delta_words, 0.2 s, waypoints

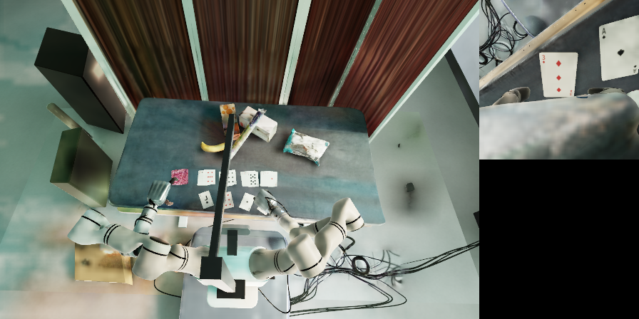R 113 1284 434, 10 99 12, -79 1 61, 78, tips -25 77 142, -31 143 144, -31 81 87, -46 85 74, -65 86 72. L -327 1168 451, 45 85 28, 21 -41 89, 100, tips 8 67 148, 18 157 145, 23 83 92, 38 90 76, 56 92 67. Camera 1329, -1 88 47, 100 2 0

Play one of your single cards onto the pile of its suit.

R left 2 down 12 near 1 tipaway 0 close 10t500501499i500498500
